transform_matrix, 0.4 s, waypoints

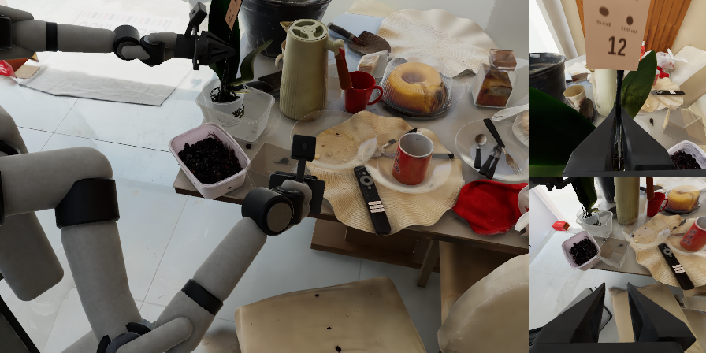R 444 -273 199, 51 63 -59, 69 -71 -16, 34. L 623 107 243, 80 -56 -21, -57 -82 1, 7. Camera -87 -751 990, 47 49 -73, 72 -69 0
right matrix: 0.513 0.690 0.511 0.444 0.324 -0.707 0.629 -0.273 0.795 -0.158 -0.586 0.199; gripper: 0.034
left matrix: 0.180 -0.571 0.801 0.623 -0.116 -0.821 -0.559 0.107 0.977 0.007 -0.214 0.243; gripper: 0.007

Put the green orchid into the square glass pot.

right matrix: 0.482 0.728 0.487 0.427 0.335 -0.667 0.666 -0.278 0.810 -0.158 -0.565 0.202; gripper: 0.035
left matrix: 0.163 -0.579 0.799 0.624 -0.124 -0.816 -0.565 0.106 0.979 -0.007 -0.205 0.299; gripper: 0.003
